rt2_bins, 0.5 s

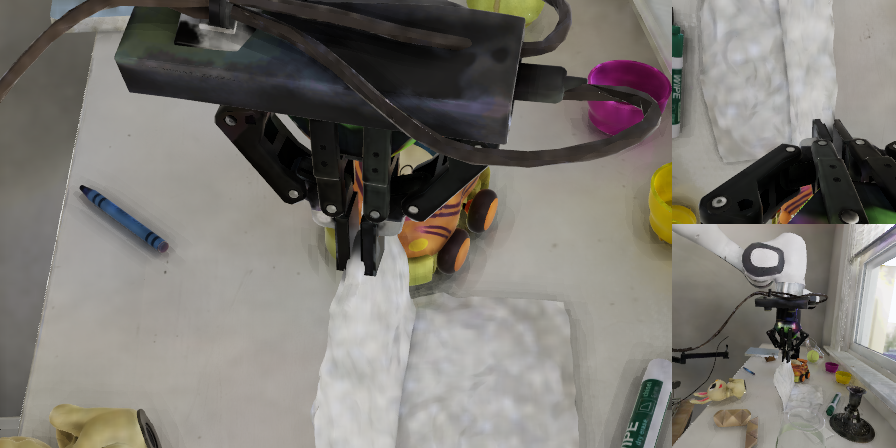R 462 -123 106, 2 -3 -100, -82 57 -3, 9. Camera 315 -473 470, 26 69 -68, 93 -36 0

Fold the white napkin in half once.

0 134 123 131 129 128 129 255
